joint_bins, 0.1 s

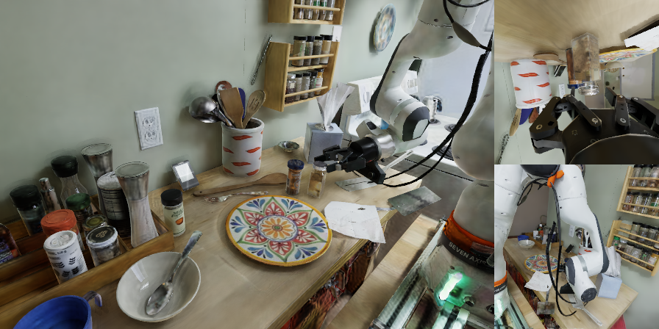R joints -26 17 -18 -146 72 91 -161, 382 -48 106, 44 87 -23, -88 47 9, 66. Camera 24 616 467, 64 -62 -46, -69 -73 3

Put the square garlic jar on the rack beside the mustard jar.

129 128 127 128 128 128 128 190
